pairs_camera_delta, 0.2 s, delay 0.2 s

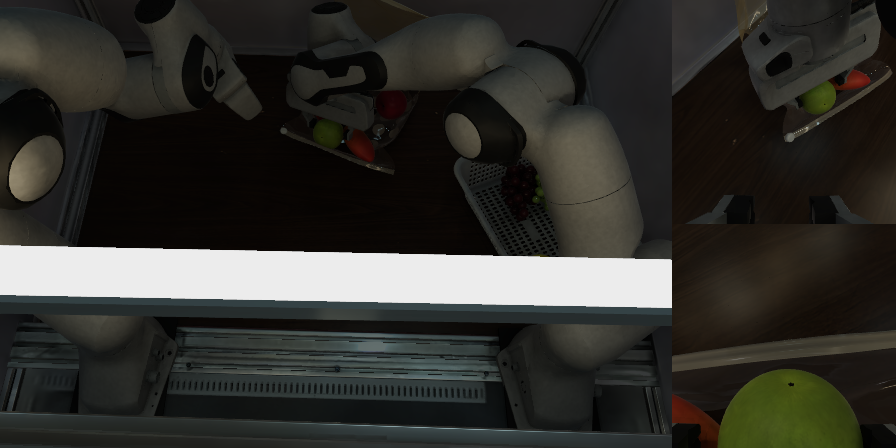R -14 -213 1335, 0 70 72, -88 -35 33, 77. L -187 -258 1150, 29 24 93, 57 74 -36, 27. Camera 1150, 2 -45 -89

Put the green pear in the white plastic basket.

R: position x=-4 y=+2 z=+6 rotation rx=+0.0 ry=-0.7 rz=+1.8 grip=+1 | L: position x=+0 y=+0 z=+0 grip=+1
